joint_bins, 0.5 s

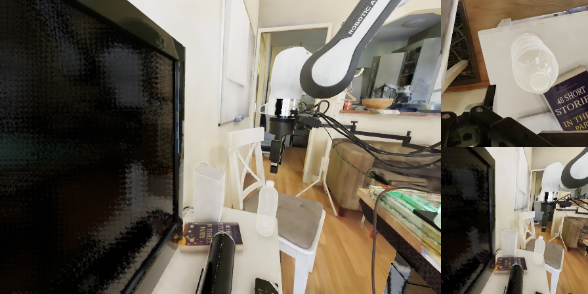R joints -4 5 -8 -147 0 152 1, 442 -95 245, -1 0 -100, 21 98 0, 88. Camera 507 453 445, 21 -94 -25, -97 -23 4

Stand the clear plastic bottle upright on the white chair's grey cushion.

127 135 129 130 130 133 127 255
